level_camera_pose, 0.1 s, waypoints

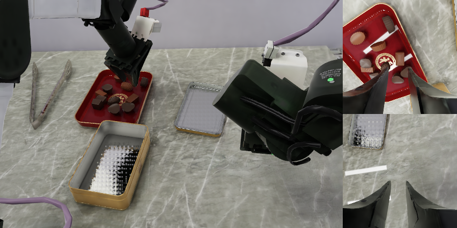R 151 377 352, 13 58 81, 99 -1 -15, 27. L -117 435 614, 23 90 38, 82 3 -57, 39. Camera 516, -1 68 73, 100 2 0
R538594338513558581599499485027 L471609403523590538582503443039

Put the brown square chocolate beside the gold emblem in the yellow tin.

R538594338513558581599500485026 L470612402522592533581501442038
